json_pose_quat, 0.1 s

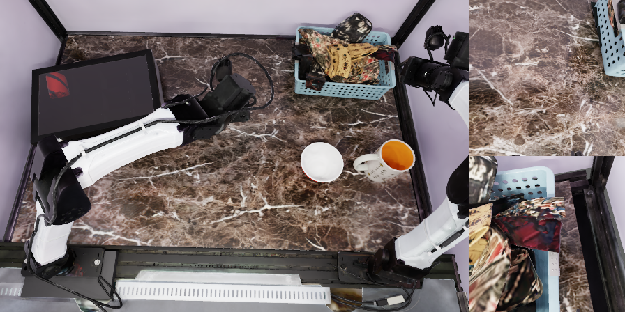R 526 -499 142, 72 5 -69, -8 -98 -16, 31. L 398 -32 159, 68 -25 -69, -5 -95 30, 30. Camera -6 -36 824, 36 1 -93, 3 -100 0
{"right": {"position": [0.526, -0.499, 0.142], "rotation": [0.057, -0.917, 0.067, -0.390], "gripper": 0.031}, "left": {"position": [0.398, -0.032, 0.159], "rotation": [0.149, 0.919, 0.031, 0.364], "gripper": 0.030}}

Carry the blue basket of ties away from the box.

{"right": {"position": [0.490, -0.493, 0.167], "rotation": [0.067, -0.923, 0.066, -0.373], "gripper": 0.032}, "left": {"rotation": [0.148, 0.919, 0.031, 0.364]}}
